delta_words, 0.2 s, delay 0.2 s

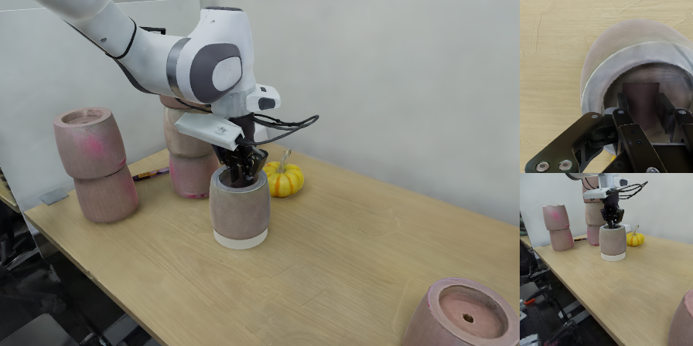R -41 402 624, 5 100 5, -80 1 60, 31. Camera 556, 0 52 85, 100 0 0

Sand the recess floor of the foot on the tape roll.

R left 18 down 8 away 5 ccw 1 close 31
